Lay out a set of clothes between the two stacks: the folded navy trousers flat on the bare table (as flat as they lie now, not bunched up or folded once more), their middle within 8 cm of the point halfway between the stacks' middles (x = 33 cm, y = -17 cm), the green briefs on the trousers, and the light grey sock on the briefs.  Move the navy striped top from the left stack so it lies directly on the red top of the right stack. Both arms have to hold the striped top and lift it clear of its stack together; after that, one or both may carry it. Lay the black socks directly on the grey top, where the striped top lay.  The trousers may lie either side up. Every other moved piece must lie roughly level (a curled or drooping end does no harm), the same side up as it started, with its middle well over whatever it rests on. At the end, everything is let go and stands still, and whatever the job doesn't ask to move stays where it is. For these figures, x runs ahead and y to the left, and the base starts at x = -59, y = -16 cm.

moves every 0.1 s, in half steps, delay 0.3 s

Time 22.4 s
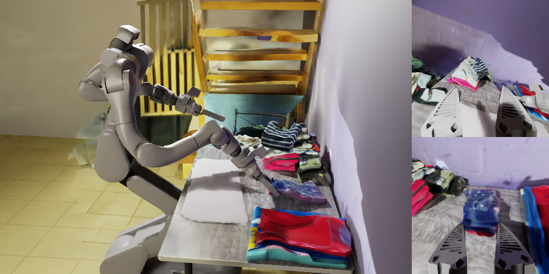C519 R574704670567574511513504401094e443649636 L523652757593535488501467406119e359611761 E500530

R478518499
R480516500
R482516500
R484514500498498504490
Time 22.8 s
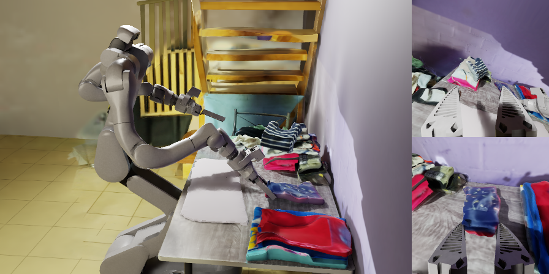C519 R570706668566574511513503401094e440649632 L523652757593535488501467406119e359611761 E500530

R484512500
R486512500
R488510499e492498483
R490510497500500500526e494498485
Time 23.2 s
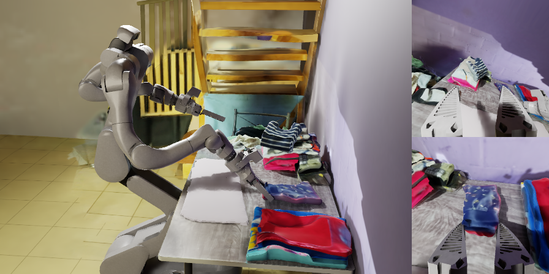C519 R568708669565575512514503401094e438650632 L523652757593535488501467406119e359611761 E500530

R497504494500500500526
R496504498498498500525
R496506498498498502505
R496506498
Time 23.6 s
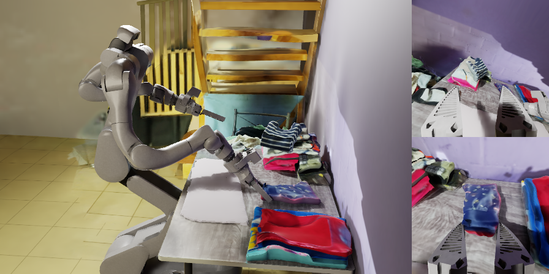C519 R566709669565575512514504401105e437649630 L523652757593535488501467406119e359611761 E500530

R498504500
hold
hold
hold
